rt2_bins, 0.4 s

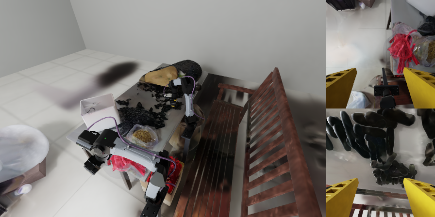R 253 -535 69, 0 0 -100, 20 -98 0, 88. L 274 351 309, 44 -2 -90, -3 -100 1, 93. Camera -168 540 950, 35 -68 -64, -89 -45 0

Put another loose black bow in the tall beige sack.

0 141 131 118 128 128 137 12 128 128 128 128 128 128 0
